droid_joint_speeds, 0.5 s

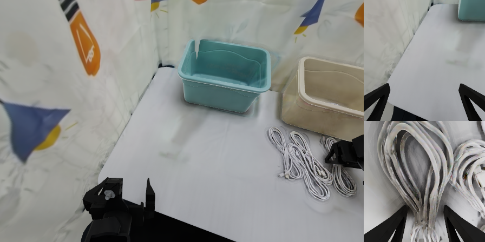R joints -60 75 113 -88 74 19 -34, 371 -503 12, -1 0 -100, 21 98 0, 51. L joints -49 -2 -17 132 -17 15 -27, 289 162 120, 85 7 -53, 1 -99 -12, 99. Torso joints 60. Base. Camera 218 24 557, 50 0 -86, 0 -100 0

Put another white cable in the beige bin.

[0.02, -0.02, -0.02, 0.03, -0.01, -0.02, 0.01, 1.00, 0.00, 0.00, 0.00, 0.00, 0.00, 0.00, 0.00, 0.01, 0.000, 0.000, 0.000, -0.015]
